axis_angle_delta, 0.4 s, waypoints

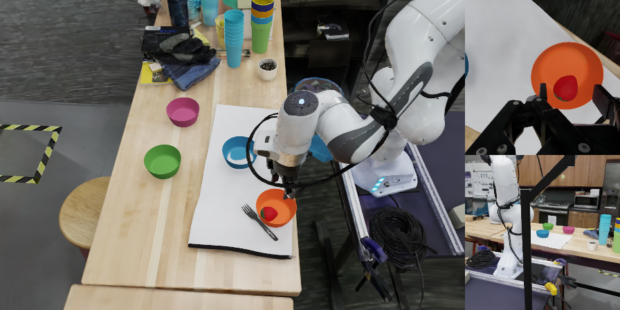R 343 146 130, 1 -2 -100, -43 90 -3, 58. Camera 515 693 1012, -4 -60 -80, -100 7 0

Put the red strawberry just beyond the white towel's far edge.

position: 1.2 1.9 -2.0; rotation: 0.30 0.16 0.94 4.4; gripper: 5.8
